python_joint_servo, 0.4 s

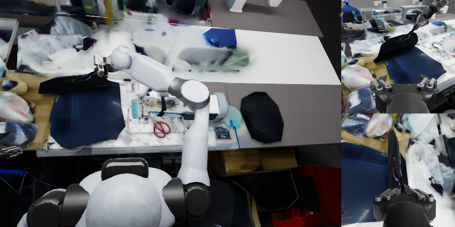R joints -141 -83 103 62 51 -24 -41, 644 178 217, 30 54 -79, 91 9 41, 9. L joints 133 -53 -110 -123 -52 35 50, 293 441 248, 74 -33 -58, -38 -92 4, 90. Camera 0 -11 1137, 40 -19 -90, -8 -98 18
right.servo_j([-2.452, -1.446, 1.804, 1.091, 0.896, -0.424, -0.715])
right.gripper.move(0.009)
left.servo_j([2.319, -0.918, -1.923, -2.153, -0.913, 0.608, 0.881])
left.gripper.move(0.090)

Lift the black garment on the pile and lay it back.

right.servo_j([-2.454, -1.448, 1.801, 1.089, 0.898, -0.425, -0.716])
right.gripper.move(0.000)
